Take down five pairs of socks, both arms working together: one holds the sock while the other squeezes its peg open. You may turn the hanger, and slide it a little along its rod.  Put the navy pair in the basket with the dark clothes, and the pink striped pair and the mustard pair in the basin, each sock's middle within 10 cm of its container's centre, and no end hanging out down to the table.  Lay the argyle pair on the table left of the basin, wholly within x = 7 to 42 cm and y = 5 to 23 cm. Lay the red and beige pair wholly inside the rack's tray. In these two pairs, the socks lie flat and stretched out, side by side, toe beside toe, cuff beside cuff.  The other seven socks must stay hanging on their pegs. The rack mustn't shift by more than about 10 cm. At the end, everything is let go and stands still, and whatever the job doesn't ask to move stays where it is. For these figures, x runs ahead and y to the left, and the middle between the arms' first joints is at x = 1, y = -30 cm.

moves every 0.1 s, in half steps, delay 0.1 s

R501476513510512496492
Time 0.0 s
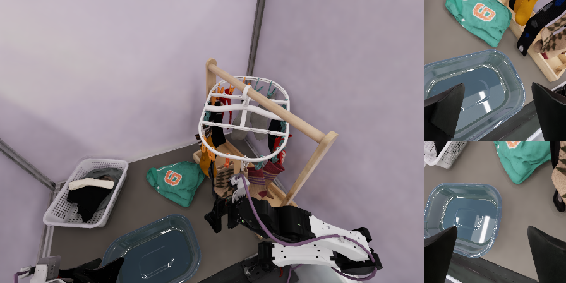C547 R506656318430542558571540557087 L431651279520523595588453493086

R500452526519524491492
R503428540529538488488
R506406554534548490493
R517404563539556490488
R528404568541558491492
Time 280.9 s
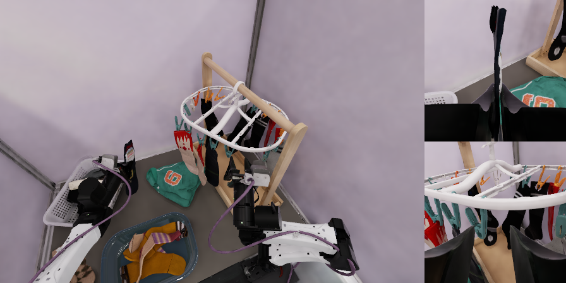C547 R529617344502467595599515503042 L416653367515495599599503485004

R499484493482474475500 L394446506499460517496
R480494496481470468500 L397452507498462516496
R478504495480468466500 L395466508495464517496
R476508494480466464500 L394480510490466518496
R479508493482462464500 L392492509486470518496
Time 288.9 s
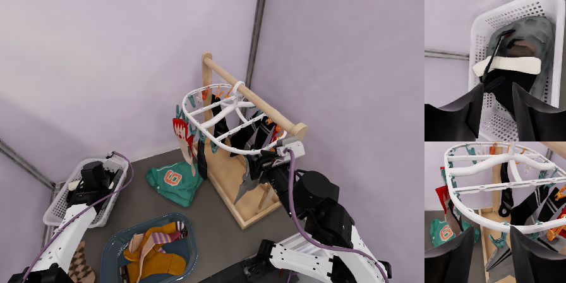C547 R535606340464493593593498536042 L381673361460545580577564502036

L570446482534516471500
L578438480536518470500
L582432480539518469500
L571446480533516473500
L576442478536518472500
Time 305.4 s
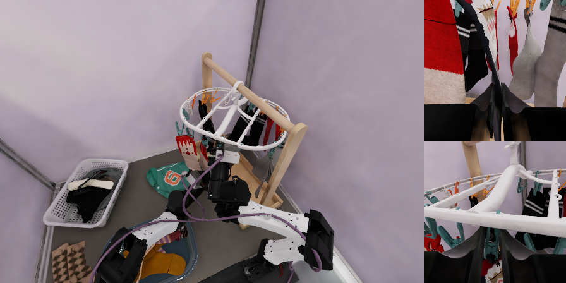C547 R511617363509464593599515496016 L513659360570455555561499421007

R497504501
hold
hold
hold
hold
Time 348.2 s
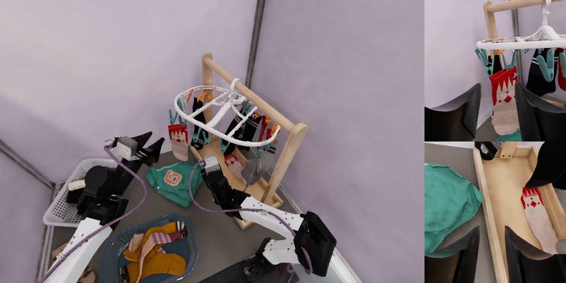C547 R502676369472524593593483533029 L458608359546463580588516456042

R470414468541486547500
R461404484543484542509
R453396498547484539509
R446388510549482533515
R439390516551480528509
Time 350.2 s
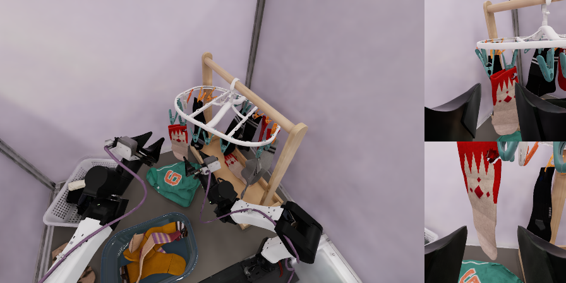C547 R483641368454456577586501552061 L458608359546463580588516456042

R484468506515496500500
R487470505513496499500
R489472506513496499500
R489472506513496499500
R489472506513498499500
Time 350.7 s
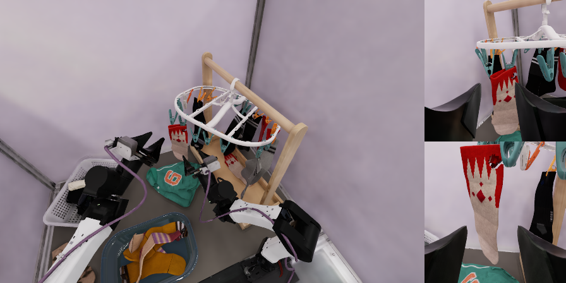C547 R483640368454454576585501552061 L458608359546463581588516456042

R490478504512498498500
R493486501507498499500
R496496500
hold
hold
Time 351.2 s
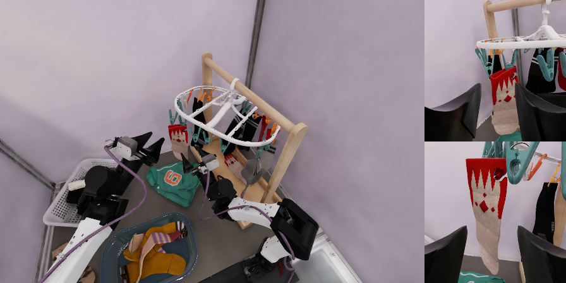C547 R481637368452450573584497554061 L458608359546463581588516456042

hold
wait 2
R492492514498486499500
R483482525498472499500
R464484544498470499500
R444498552494470498500
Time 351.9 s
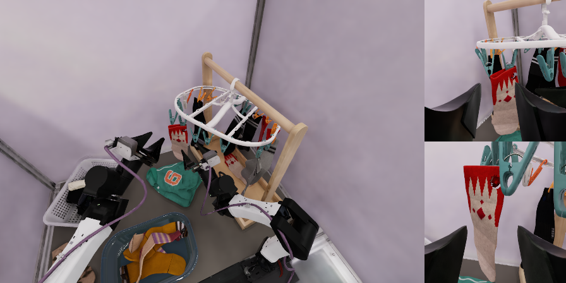C547 R482632373450447569582497557061 L458608359546463581588516456042

R421518556491476496500
R417528559490482494500
R444520542493490497500
R470512520494492500500
R492508503494494500500
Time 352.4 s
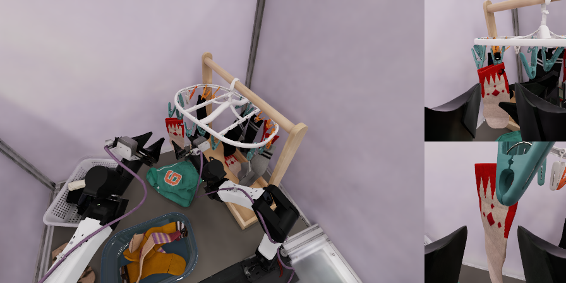C547 R469634383443450565577496564061 L458608359546463581588516456042

R500502500495496502500
R500502500495498502500
R500502500495498502460
R500502500496498500460
R500500500496498500460
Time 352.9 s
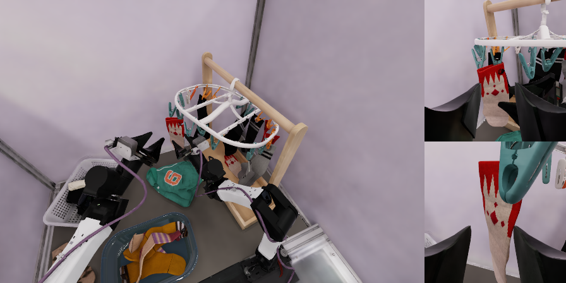C547 R469635383442451565576497565023 L458608359547463581588516456042

R503498499497500501477
R503494499499500502481
R503492497502500501494
R503492497
R503492497
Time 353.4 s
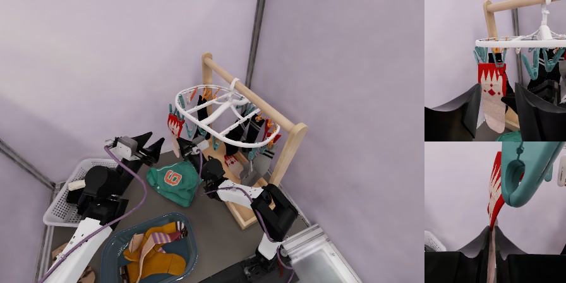C547 R469636384441452566575498566004 L458609359547463581588516456042

R503492497
R503492497
R503492497
R511498489 L521508517499500502500
R517502481502496501497 L541514532
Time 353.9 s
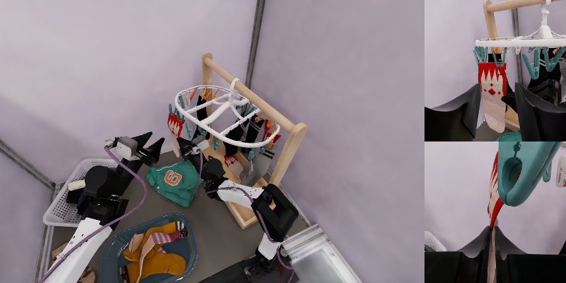C547 R469635383442452565575498566004 L458608359547463580588516456042

R521508476 L554520542498500506500
R517516479 L538522538
R513524484498494499497 L523518533498494504508
R510528487498494499497 L514506528499492502508
R509530484496492498497 L515500526502494501506
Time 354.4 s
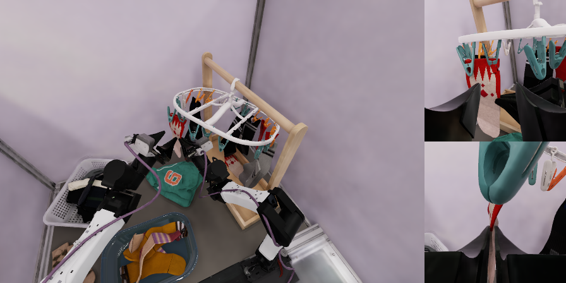C547 R472633380441450563574497567004 L467612364550466580587517453046

R509528484496494498497 L517504527501494503500
R506524485496494498497 L512508524499494502500
R505524489498494499497 L508508523499494502500
R504526491 L507506520499494502500
R504528491 L508504518
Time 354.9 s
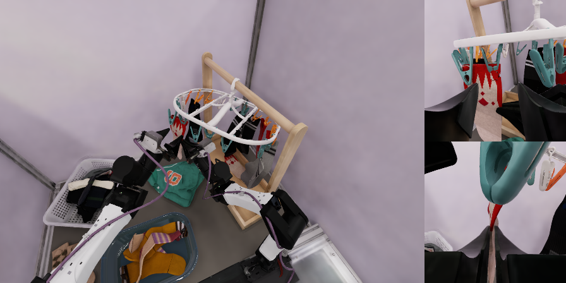C547 R473633378439450561572498569003 L472613368550467580586518453049

R505528489 L508504518
R504526491 L505506515
R503526493 L501506513
R500524496 L496502509
R500526496 L494500508
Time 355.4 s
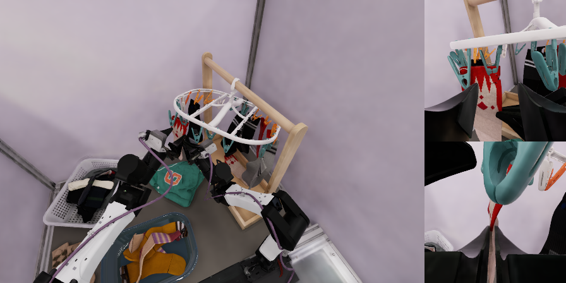C547 R474633377439450561572498570004 L473614369550467580586519453049

R500526496 L494498508
R500526496 L494498508
R499524497 L495500507
R498516499 L496502505
R497510501 L497502503
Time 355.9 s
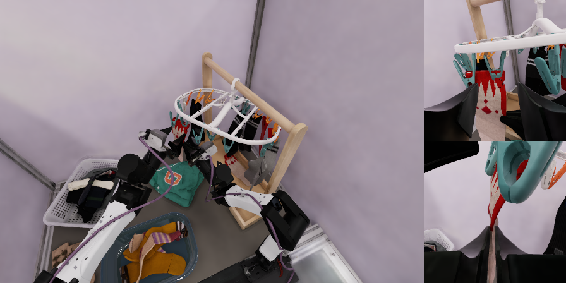C547 R475635377439450561571498570004 L473614370549467581587519455049

R497508501 L499502502
R497506501
R497506501
R497506501
R497506501
R497506501
R497506501
R497506501
R497506501
R497504501
R497506501
R497504501
R497504501
R497504501
R499504502
R499504502
R499504502
R497504501 L508496523500506500500
R497504501 L515492541500510500500
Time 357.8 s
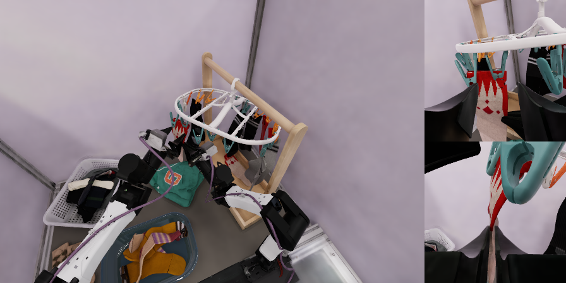C547 R475636376439450561571498570004 L473614370548467581588519455049

R499504502 L516494544500510500500
L517512542495510502500
L513518536493508501500
L510508534494506500500
L504506526494504500500
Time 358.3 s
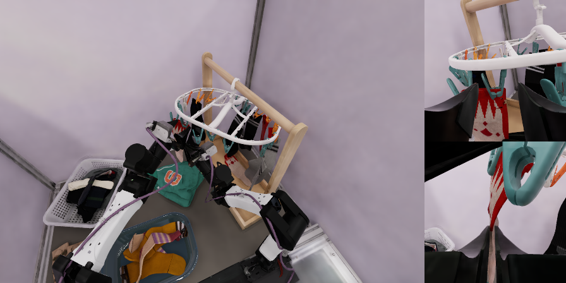C547 R474636377438450561571498570004 L478612378552465578585520452049

L504510521494502500500
L501510518
L503510519
L505512519
L507512520
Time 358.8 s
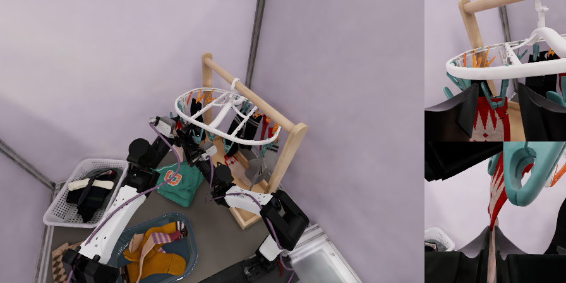C547 R474636377438451561571498570004 L479611382553466578585520451049

L508512518
L505510513
L501510509
L498510504
L498506504
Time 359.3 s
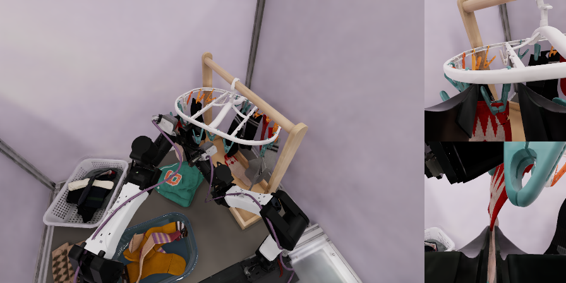C547 R474636377438451561571498570004 L480612384553466578585520451049

L499506502
L499508502
L499506502
L501506503
L501506503
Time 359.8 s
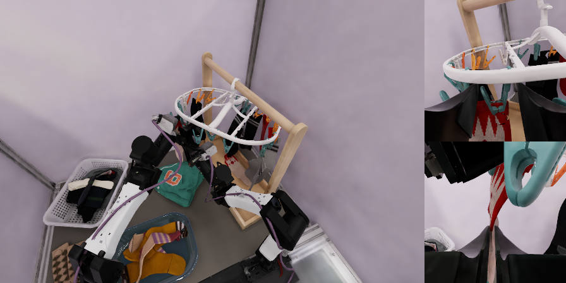C547 R474636377438451561571498570004 L480612384553467578585519451049

L499506502
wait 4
L497502503
L494502504
L494502504
L494502504
L496502505500500500462
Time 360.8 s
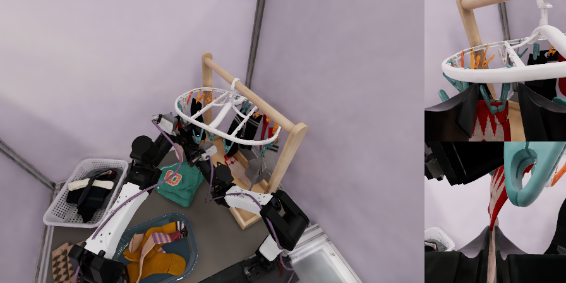C547 R474636377438451561571498570004 L480612384553467578585519450049

L497502503500500500462
L497502503500500500473
R502496501 L495498502501498498493
R502494501 L496494500501498498494
R502494501 L496494500503498499495
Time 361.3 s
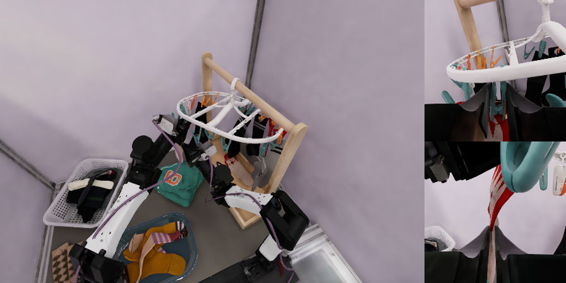C547 R474637376437452561571498571004 L481613384554468578584519449017

R502494501 L496494500503498499495
R502494501 L496494500503498499505
R502494501 L496494500
R502496501 L496494500
R502496501 L496494500
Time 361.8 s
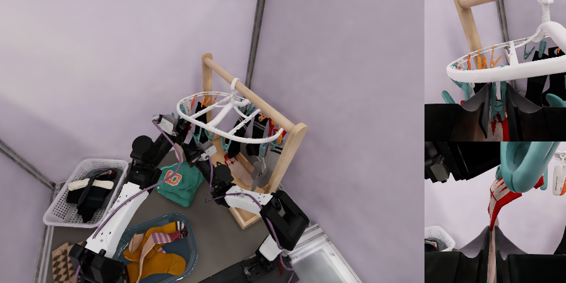C547 R474637376437452561571498571004 L480613384554468578584519449017

R502496501 L496494500
R502496501 L496496500
R502496501 L496496500
R502496501
R502496501
R502496501
